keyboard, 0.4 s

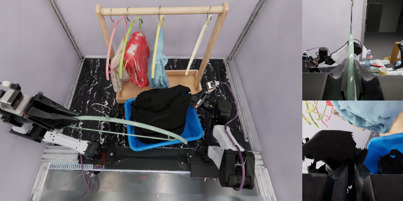R 151 709 426, -80 -11 59, 16 91 39, 10. L -222 423 193, 90 -42 -15, -17 -2 -99, 11. Camera 972, -1 87 50, 100 1 0

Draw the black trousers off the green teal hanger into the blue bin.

R> a2 f34 w6 k8 e2 l3 x10 L> d17 r9 w46 q20 l3 x11
